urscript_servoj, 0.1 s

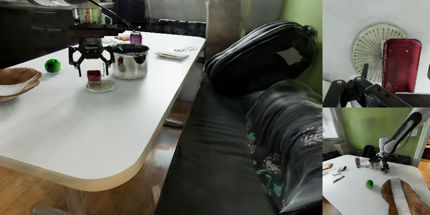R joints 8 44 3 -97 -7 137 -44, 635 116 40, -7 -7 -99, -85 52 3, 88. Camera 261 -506 314, 67 55 -50, 64 -76 3
servoj([0.1416, 0.7601, 0.0586, -1.6964, -0.1286, 2.3915, -0.7608])
rq_move(0)

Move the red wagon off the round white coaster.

servoj([0.1389, 0.7618, 0.0623, -1.6914, -0.1251, 2.3824, -0.7663])
